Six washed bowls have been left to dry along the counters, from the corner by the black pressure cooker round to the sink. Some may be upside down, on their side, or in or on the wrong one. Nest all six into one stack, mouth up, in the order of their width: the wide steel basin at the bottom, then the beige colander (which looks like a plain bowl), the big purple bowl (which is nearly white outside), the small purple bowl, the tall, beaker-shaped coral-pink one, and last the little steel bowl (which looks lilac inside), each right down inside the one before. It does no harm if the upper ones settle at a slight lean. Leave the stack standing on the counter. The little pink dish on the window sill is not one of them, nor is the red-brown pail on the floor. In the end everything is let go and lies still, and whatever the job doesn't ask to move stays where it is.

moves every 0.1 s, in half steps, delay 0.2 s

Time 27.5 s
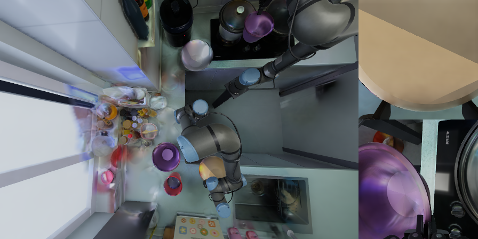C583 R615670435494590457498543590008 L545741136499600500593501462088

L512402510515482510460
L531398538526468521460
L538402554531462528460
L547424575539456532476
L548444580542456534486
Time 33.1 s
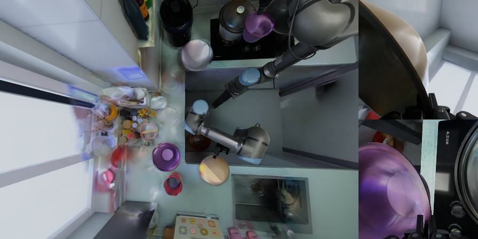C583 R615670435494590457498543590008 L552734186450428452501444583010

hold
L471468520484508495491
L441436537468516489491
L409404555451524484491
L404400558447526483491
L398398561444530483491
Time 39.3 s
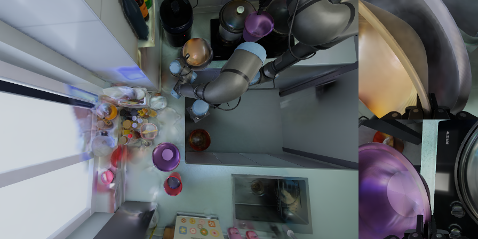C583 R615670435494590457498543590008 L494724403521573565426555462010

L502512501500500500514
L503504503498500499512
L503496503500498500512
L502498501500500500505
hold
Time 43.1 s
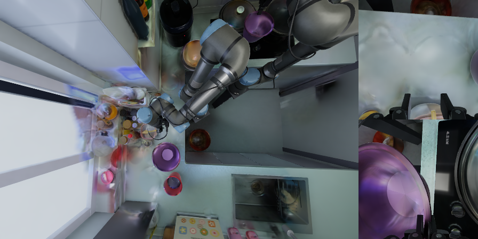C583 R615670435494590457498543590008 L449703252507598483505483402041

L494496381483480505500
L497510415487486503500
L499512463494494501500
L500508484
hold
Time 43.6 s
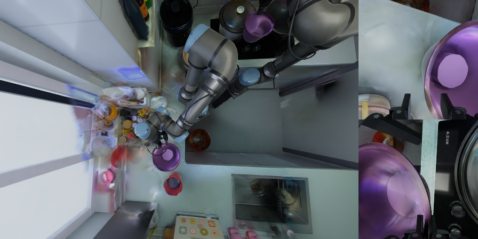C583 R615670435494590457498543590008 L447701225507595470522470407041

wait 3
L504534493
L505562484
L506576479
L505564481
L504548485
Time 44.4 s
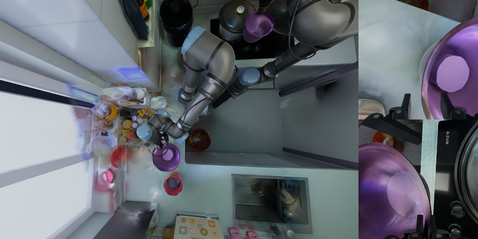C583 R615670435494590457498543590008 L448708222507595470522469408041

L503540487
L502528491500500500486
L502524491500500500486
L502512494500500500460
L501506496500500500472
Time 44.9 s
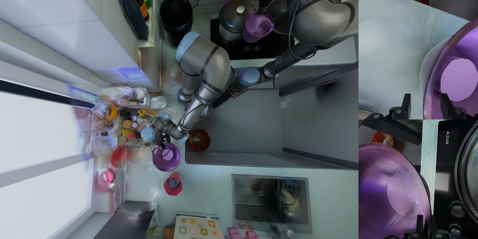C583 R615670435494590457498543590008 L448718219507595470522469408035

L500500500500500500474
L500500500500500500488
L500500500500500500491
L500500500500500500491
L500486500500500500491
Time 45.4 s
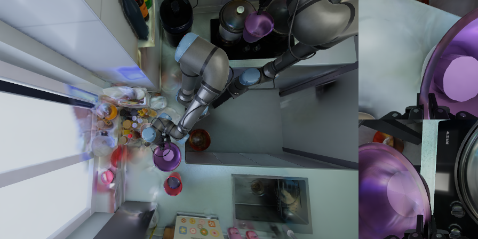C583 R615670435494590457498543590008 L448719219507595470522469407010

L500470500
L498450499
L498444499
L498460499
L498480499
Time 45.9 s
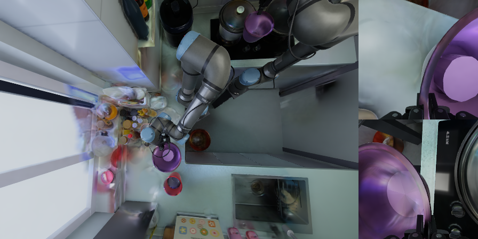C583 R615670435494590457498543590008 L449714219508595470522469407010

hold
hold
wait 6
L511478540505520497491
L522456580508538494491
L533436617509556489491
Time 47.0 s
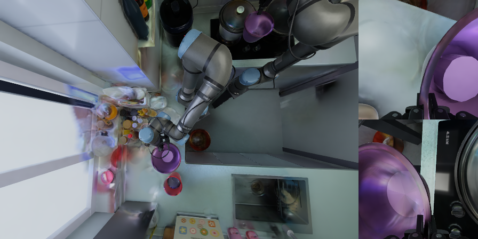C583 R615670435494590457498543590008 L449710219507595470521469407010

L537436626507560485491
L543434631505562484491
L544432629504562483491
L548430627501562483491
L550432626500562482491
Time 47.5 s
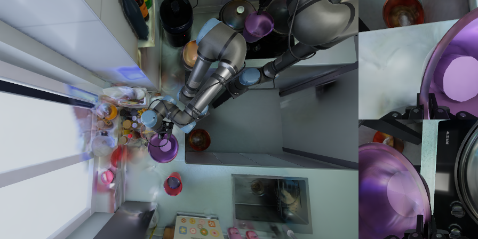C583 R615670435494590457498543590008 L457696245505596473478475406010

L555436625498562483491
L557438626498564483491
L561444627500566484491
L561448627500568484491
L561466622503570484491
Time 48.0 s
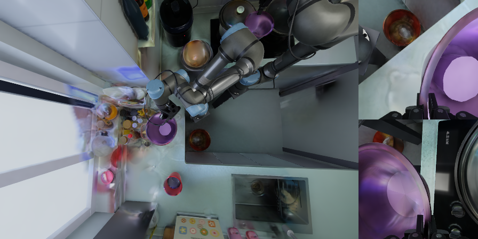C583 R615670435494590457498543590008 L469681274504595470433481429010

L556478618503572484491
L552496610507572485491
L549504607509570486491
L549510602512570489491
L550510603513570490491
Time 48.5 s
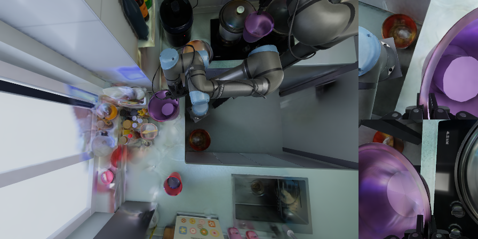C583 R615670435494590457498543590008 L482675301499596472404492475010

L549508602515570491491
L549506602516570493491
L542506601517570495491
L537506603517572498491
L535506606517572498491
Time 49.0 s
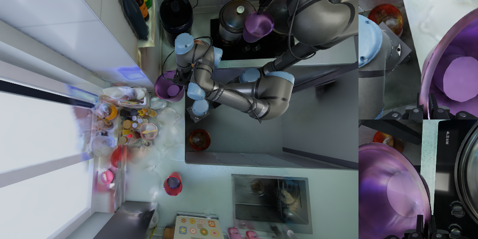C583 R615670435494590457498543590008 L493677324494599485404498529010

L534508607515570497491
L534508610515570497491
L534510610516570500491
L535510612517572501491
L537512610514570501491
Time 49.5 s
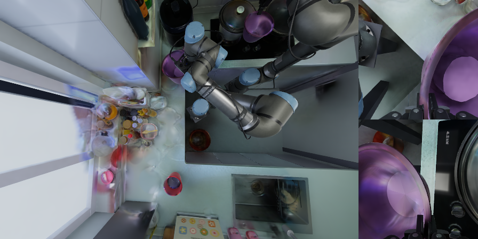C583 R615670435494590457498543590008 L501678348491600502434492575010

L538516611513572500491
L540518613512572502491
L540522613513572503491
L541524611515570504491
L533532586510556503491
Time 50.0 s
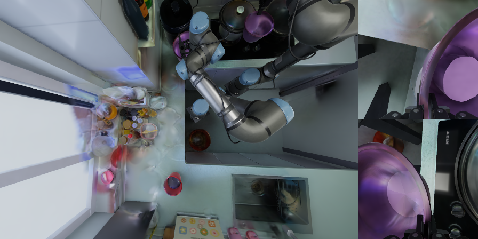C583 R615670435494590457498543590008 L509681373495598518484482597010

L526538563507542504491
L513528529502520501491
L507514513501508498491
hold
hold
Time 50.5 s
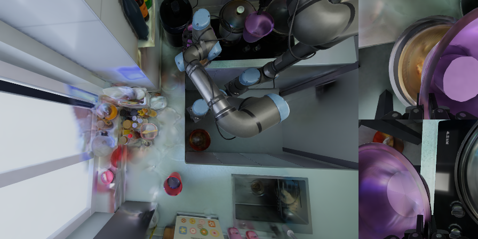C583 R615670435494590457498543590008 L515686388500597525519475595010

hold
hold
L499544502
L500588503
L502608501
L503594500
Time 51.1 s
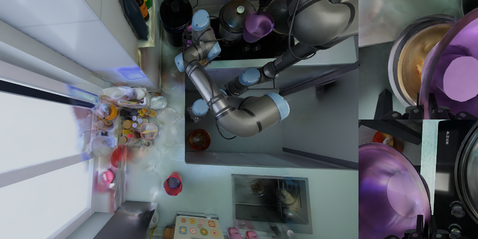C583 R615670435494590457498543590008 L515690388501597525518475595010

L501568498
L501556498
L500536500
L501528498
L502514501500502500514
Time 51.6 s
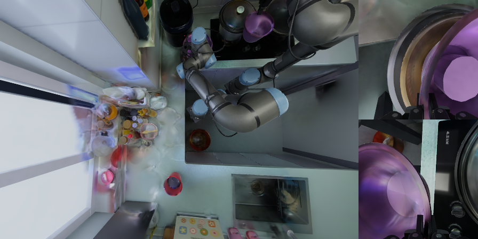C583 R615670435494590457498543590008 L515708389501597525518475595010

L503506505500502500512
L503500505500502500512
L502500504500500500505
hold
hold
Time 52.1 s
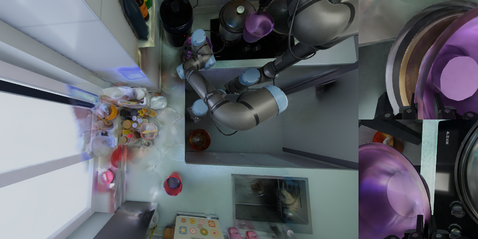C583 R615670435494590457498543590008 L515710389501597525519475595022

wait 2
R459502500501504498492 L499470492
R415504500503510497492 L500440484
R375508498503514497492 L495424475500498500500
R366508497504516498492 L492434472498494499500
R362508496503514500492 L469456443491478492518
R361506493504514498492 L449470420482466488518
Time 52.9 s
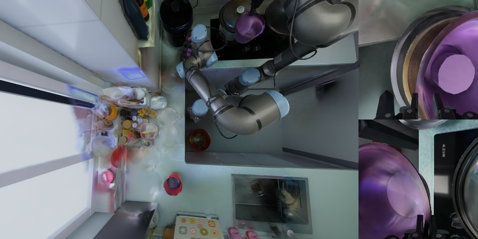C583 R599671435492591458504542591008 L515701386501597525518476595022

R361508493503514500492 L428488389474450481517
R363510491504516498492 L422496380470446480506
R361510490503516500492 L420504370468440479500
R362510488503516497492 L420508370470442480500
R361512487503516500492 L423508367470440480500
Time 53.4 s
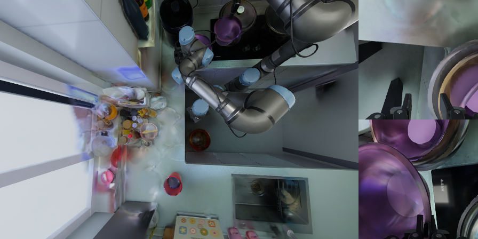C583 R568672433488592462515539591008 L502697365507599509485492599039

R362512488504516498492 L424508366471440482500
R368512488504514501492 L431508363473440483500
R374516487504514498492 L433508360474440484500
R405520490504510501492 L443506358476440485500
R434524492503508500492 L447504356478440489500
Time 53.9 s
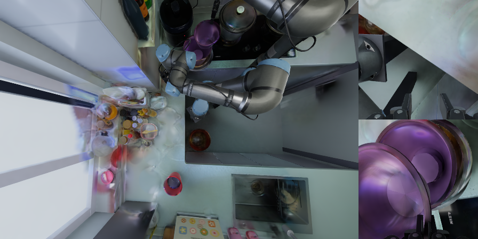C583 R538675431485593466526537589008 L485699335522597493443519580039

R473516496 L455502352481440495500
R488508498 L461502352481440498500
L469502348483440499500
L472500351483442502500
L476500349486442504500
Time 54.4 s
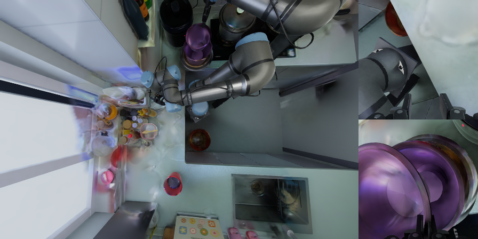C583 R527678429483594469530535589008 L474699302532594490415533541039

L479500349485442506500
L483500347487440507500
L486498346485442509500
L489498346488442511500
L491498346487444513500
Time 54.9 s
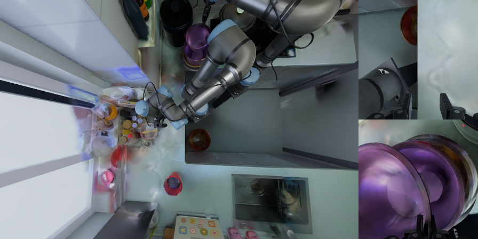C583 R527678429483593469530535589008 L469699268532595494405532495039

L494500346487444513500
L496500347487444513500
L499502347489444514500
L501500346489446517500
L504502346488446518500
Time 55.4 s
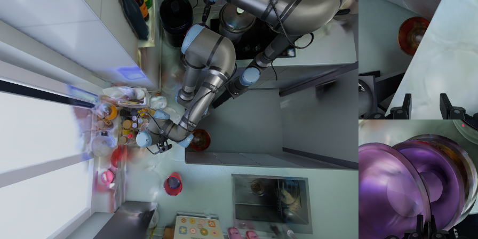C583 R527678429483593469530535589008 L467699233525597497415520451039

L504502346488446518500
L504504346488446518500
L504502346486446520500
L507504346486446520500
L510506345486446520500
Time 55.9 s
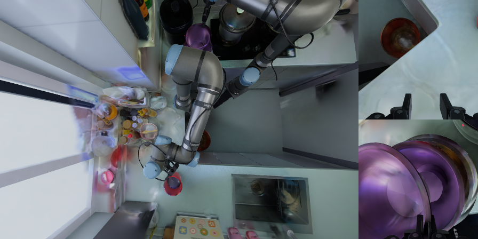C583 R527678429483593469530535589008 L467699198512599495441503419039

L511510347488448521500
L510512348487448523500
L508518385490460518500
L505524419493472512500
L502518466496488505500
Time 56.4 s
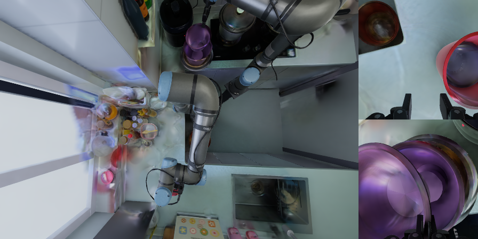C583 R527678429483593469530535589008 L469701164500599487479487403039

L501508483
hold
hold
hold
R502538501 L500532497
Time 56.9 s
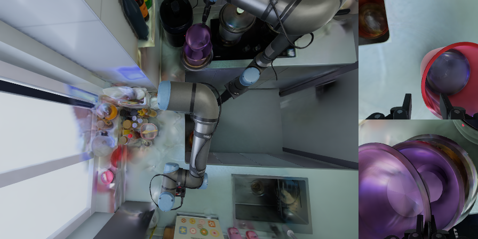C583 R527678429483593469530535589008 L470704156497599484488484402039

R502576504 L499562492
R503604503 L499578489
R502600501 L499568489501500498500
R501586498 L499552494
R500572500 L498542496
R500552500 L500530497500500500486
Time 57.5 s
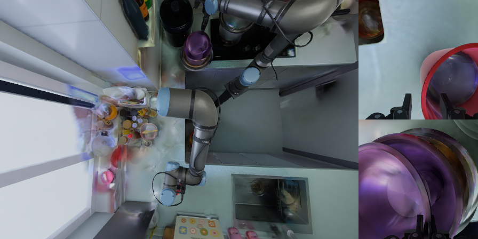C583 R527695430483593469530535589008 L469716154498599484488484402039

R500542500 L500526497500500500486
R500528500 L500516500500500500461
R500522500 L500508500500500500474
R500510497500500497514 L500502500500500500476
R499504494500500497512 L500502503501500498490
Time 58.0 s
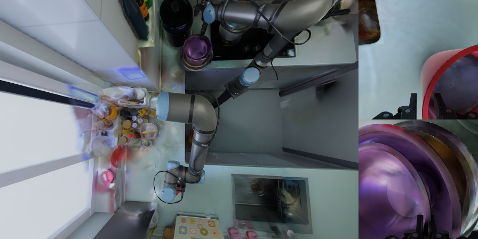C583 R527706430483593469530535589008 L469721154498599484488484402018

R499500494500500497512 L499502502501500498493
L499502502500500500493
L500476500500500500493
L500450500
L501416498
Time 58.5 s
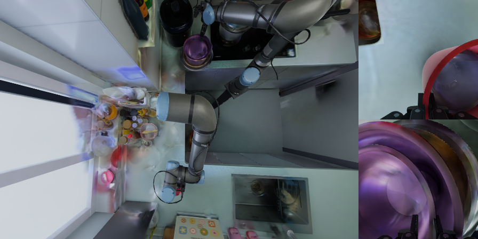C583 R527707429485594468531535588020 L469722154498599485488484402007

L500404497
L501432498
L500468500
L500496500
hold
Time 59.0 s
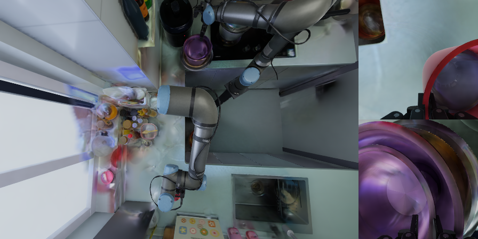C583 R527707429485594468531535589020 L469707154498599485488485402007

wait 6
R505472509 L499488543505516494494
R509446518 L497480586509532489494
R517426530502502501500 L496470631514548483493
R526430531502504501500 L498470638515552481494
R560434541502514501522 L498468645516554480494
R589434549500524500522 L500470645516554480494
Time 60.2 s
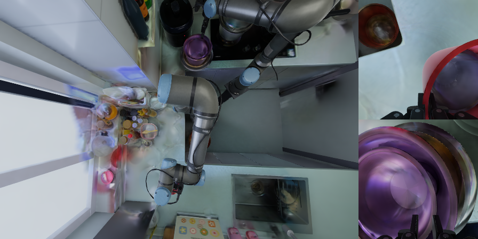C583 R529698432485594468531535588020 L469703169503599490468492406007

R617444556500532500540 L500470645515554481494
R623450559503534500531 L500470645517556483494
R631466558502534501540 L500470645517556483494
R634472560502536501532 L503470645517554483493
R634486558499534502524 L506470644514554483494
